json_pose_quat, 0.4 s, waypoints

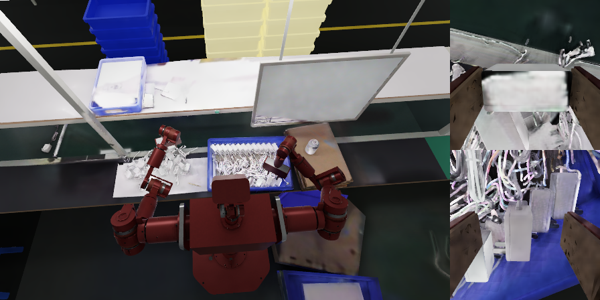R 334 -278 108, -1 1 -100, -57 -82 0, 50. L 588 335 89, 21 5 -98, 23 -97 -1, 52. Camera -169 23 1401, 47 -2 -88, -7 -100 -1
{"right": {"position": [0.334, -0.278, 0.108], "rotation": [0.002, -0.955, 0.298, 0.005], "gripper": 0.050}, "left": {"position": [0.588, 0.335, 0.089], "rotation": [0.016, -0.988, -0.113, -0.106], "gripper": 0.052}}

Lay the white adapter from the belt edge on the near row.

{"right": {"position": [0.338, -0.268, 0.133], "rotation": [0.008, -0.955, 0.296, 0.003]}, "left": {"position": [0.581, 0.335, 0.114], "rotation": [0.014, -0.987, -0.119, -0.106], "gripper": 0.011}}
